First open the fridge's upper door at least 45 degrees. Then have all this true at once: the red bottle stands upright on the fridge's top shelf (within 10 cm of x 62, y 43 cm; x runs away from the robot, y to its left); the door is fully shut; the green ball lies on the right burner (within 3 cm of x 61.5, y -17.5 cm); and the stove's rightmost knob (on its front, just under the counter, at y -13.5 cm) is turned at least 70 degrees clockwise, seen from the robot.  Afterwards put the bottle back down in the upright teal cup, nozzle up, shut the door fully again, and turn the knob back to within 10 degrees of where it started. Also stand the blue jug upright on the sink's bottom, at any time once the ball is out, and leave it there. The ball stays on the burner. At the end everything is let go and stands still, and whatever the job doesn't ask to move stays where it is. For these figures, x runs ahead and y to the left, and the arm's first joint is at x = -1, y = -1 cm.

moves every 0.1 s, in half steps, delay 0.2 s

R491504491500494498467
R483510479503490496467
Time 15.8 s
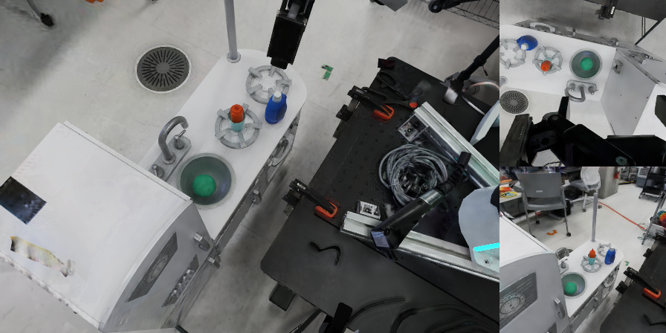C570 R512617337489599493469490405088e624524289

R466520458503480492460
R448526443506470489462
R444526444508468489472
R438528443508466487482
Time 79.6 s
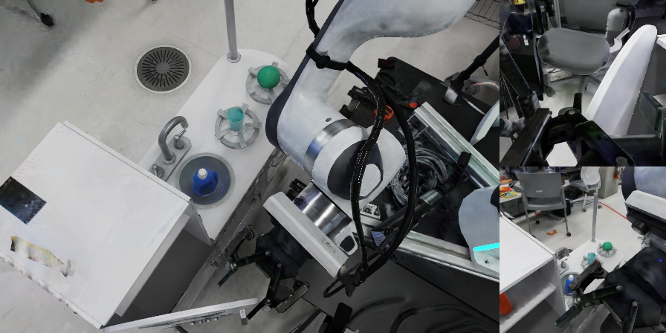C570 R491673256431533435431498572063e580561350

R465506563
R460502558499496494500
R455498555499494494500
R446496560499494494500e506520515
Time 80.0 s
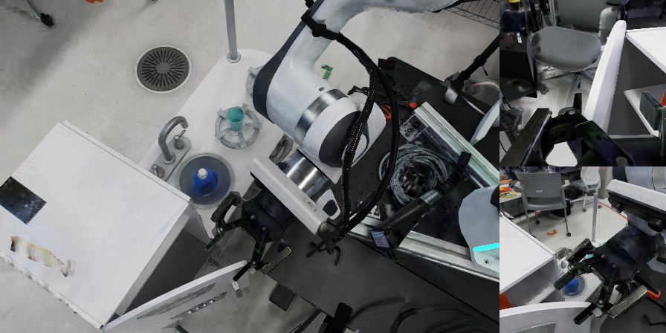C570 R486674270432533435430498572063e585563355

R432494570501496496500e497514508
R426496571
R436502561
R434508556503500494500
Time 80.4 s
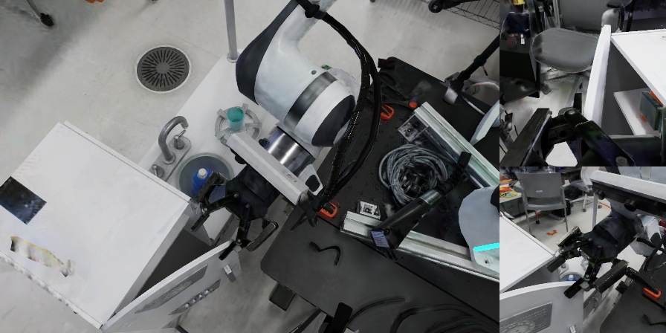C570 R479671278435532431427499568063e587565356

R433514552503498494500
R432516544503498496500
R433516538
R438516531500498498500
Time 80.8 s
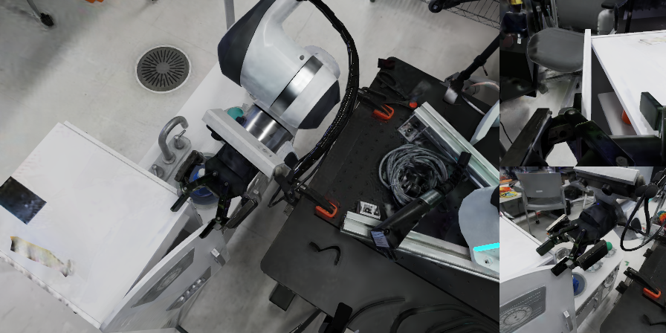C570 R471670286436533430426499567063e586565356

R443516529
R451516525
R460516522
R471518516
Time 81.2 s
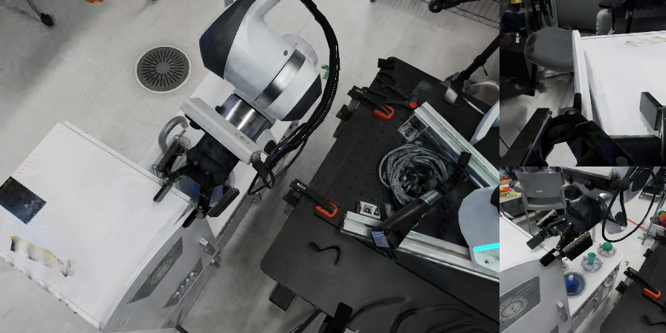C570 R464670290438533429425499566063e582566354

R480518511
R484518510
R486518510
R493518505
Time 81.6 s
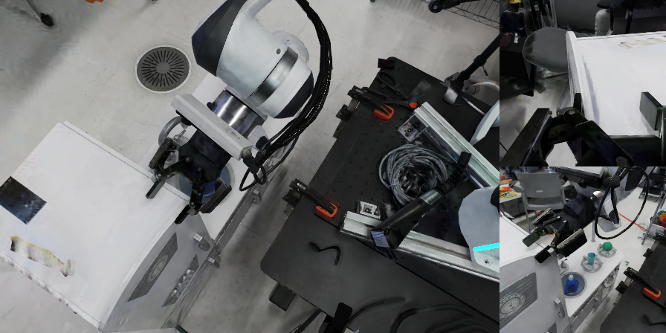C570 R462669291438533429425500566063e581566354

R502518498
R521510497
R539500496
R552480518502502498485
R557460546504504499485
R553452575509508495474
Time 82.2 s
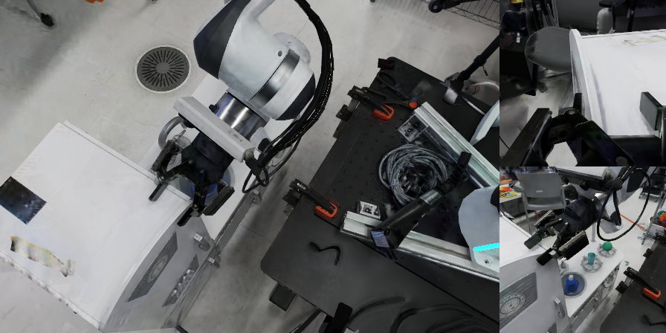C570 R464670290439534429424501565062e582565354

R548456593511510492485
R545466588512508490486
R540474579514508488495
R534480568512506488500e527432448
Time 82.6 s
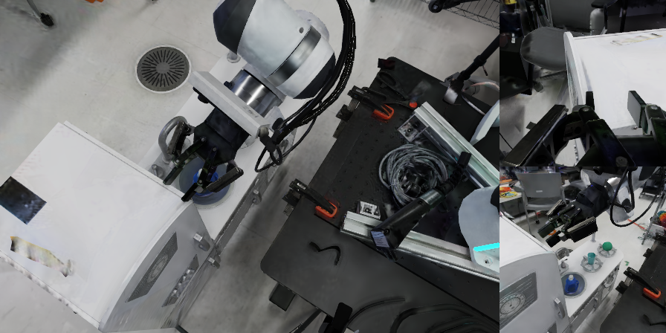C570 R468665299436534431427500568040e588560353

R529484557512506490500
R527486549510504489500
R525492545509504491500
R525496534507504493500
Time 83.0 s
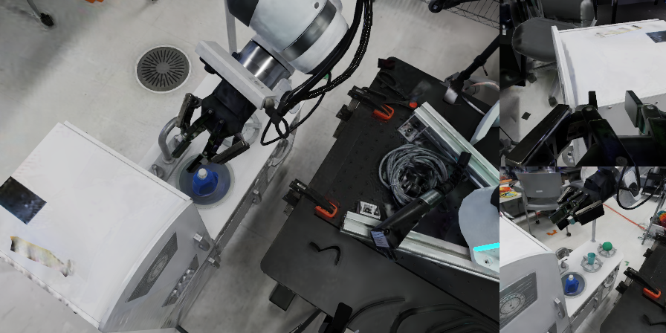C570 R471661311435540436430500571035e593551348

R524498530505502495500
R522500528505502495500
R520500528505502495500
R518498527505502497500
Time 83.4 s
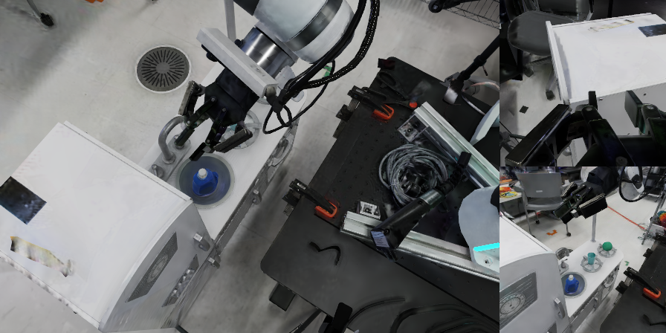C570 R472660315435544438431500573035e594548345

R516496527505502497500
R516496525505502497500
R515498521
R514500514
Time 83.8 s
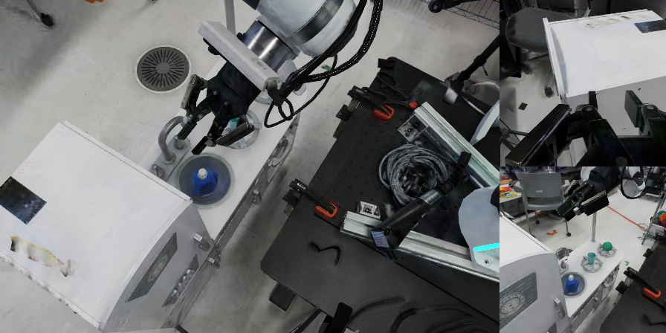C570 R473660318435545439432500573035e595547344

R513500510
R513502510
R513502508
R513502508
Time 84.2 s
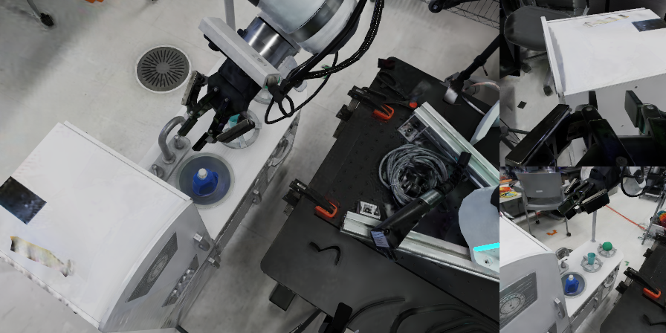C570 R473659319435546440432500573035e595546343

R511500508
R509500506
R506500503
hold
hold
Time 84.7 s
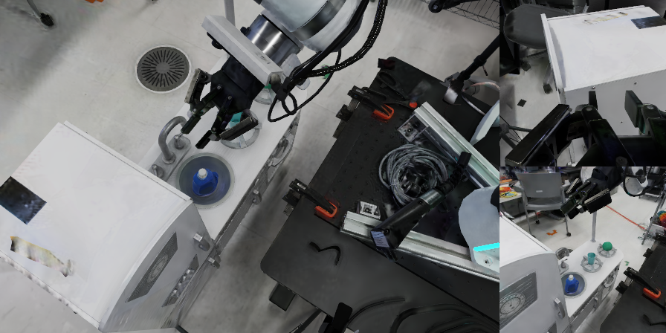C570 R474659320435547440432500574035e596545342

hold
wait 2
R498506502498502498500e497504504
R499526506493508491500e489512508
R502558514489516478500e473522514
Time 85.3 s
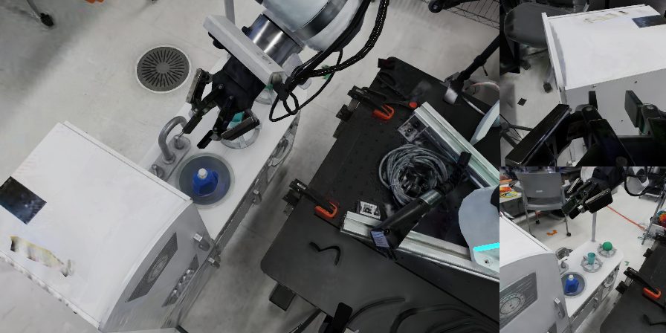C570 R475659320435547440432500574035e596544342

R504600523485526465500e454536521
R510644528481536452500e433554528
R517686535481546440500e412572532
R532724540481554428500e392590531
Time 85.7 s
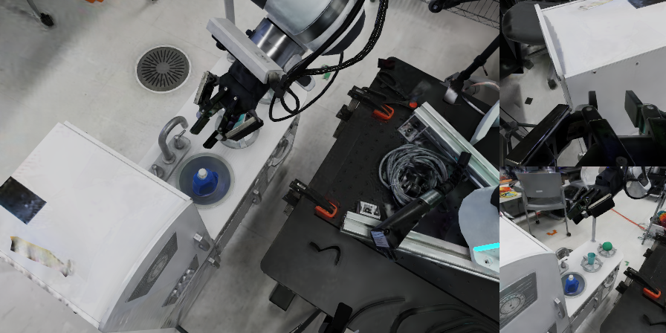C570 R478667323437551442439512578035e593546342

R557756546486560421500e377606525
R544698531491544440500e403588521
R567710539498546437500e395596509
R596720558506554428500e388600494
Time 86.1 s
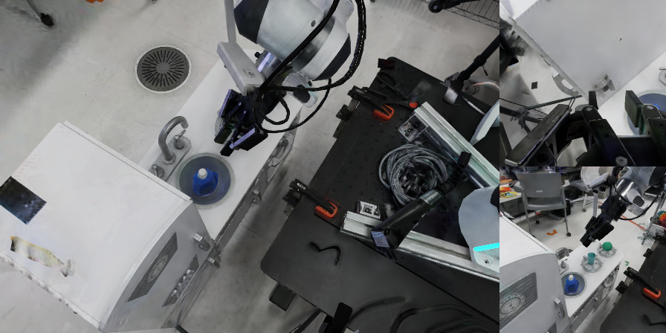C570 R486694330444568452467536588035e581553344

R636738587517562418500e373608473
R606686562518544438500e398592478
R620674574526542439500e396598465
R632656598536544439500e396598451
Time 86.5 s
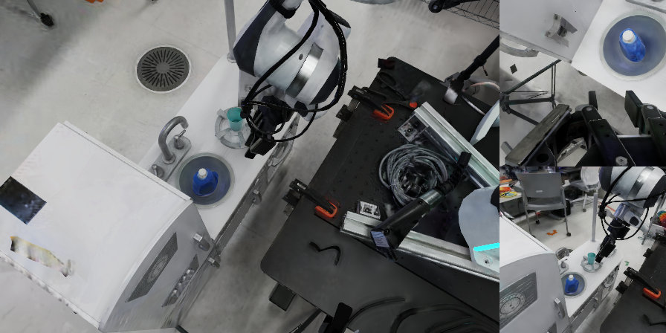C570 R501720340460585465504540592035e568563342

R651640634547548435500e393602436
R648614647554546440500e396604427
R628584646559538449500e407600424
R602556634557530459500e420594428
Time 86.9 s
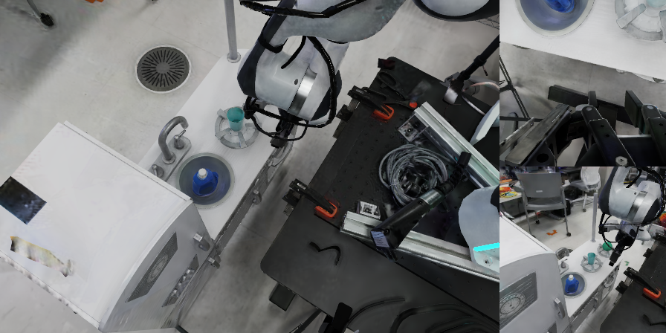C570 R517736354477596483532524592035e557571337

R578536610549522469500e437582437
R557530576536512477500e453568454
R544530543523504483500e468556473
R537532520514500486500
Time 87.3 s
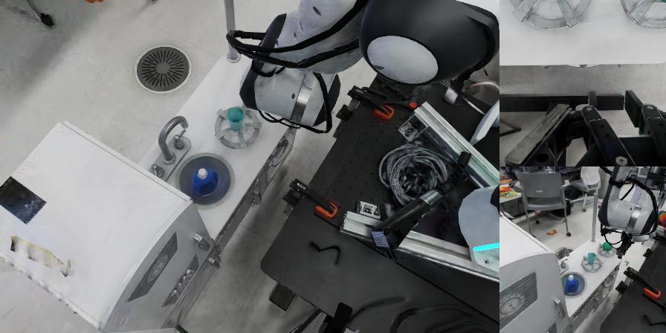C570 R531741375496599510552494585035e547579327

R535532508510498487500
R534532503510498487500
R532532501508496487500
R533534499508496489500
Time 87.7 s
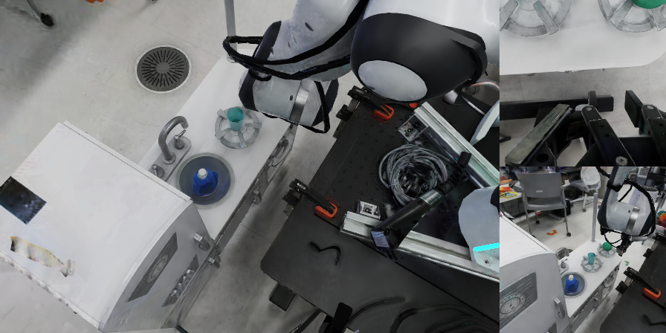C570 R532740380499599516555487583035e545581324

R531532497508496489500e490536500
R525528498505496493500
R513518496
R502508498e501506504
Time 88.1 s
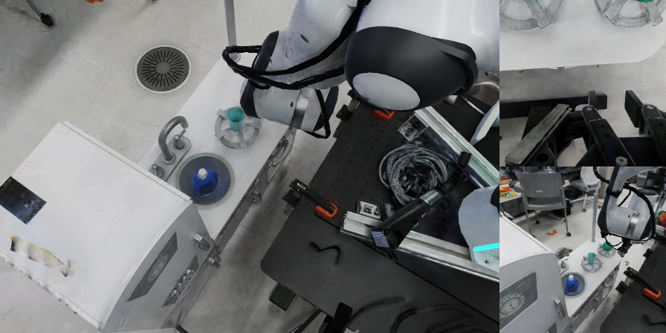C570 R534742381502598519554483583035e544584323

R496498501
R493492503
R496492501
R500492500
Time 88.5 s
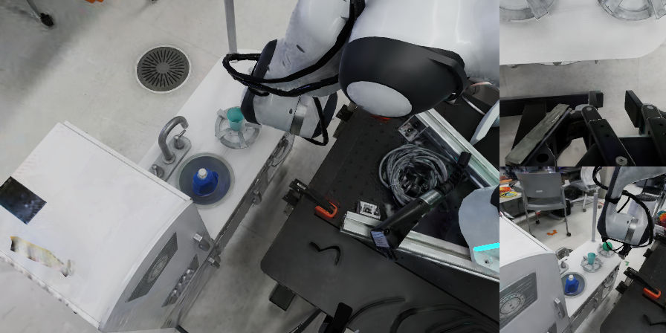C570 R536746380505598521552480583035e543587323

R502492498
R501494496
R499494494
R497494491
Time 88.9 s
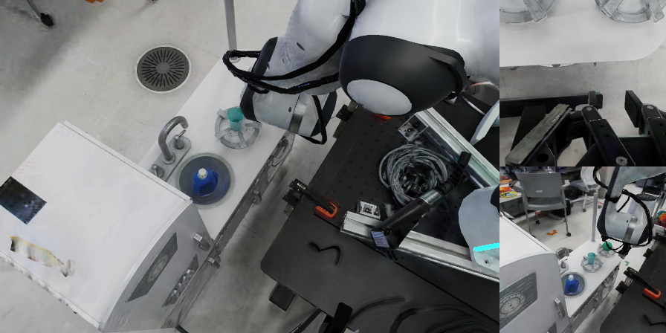C570 R536745381504598521552480583035e543587324

R499494492
R501496492
R503498492
R503500494
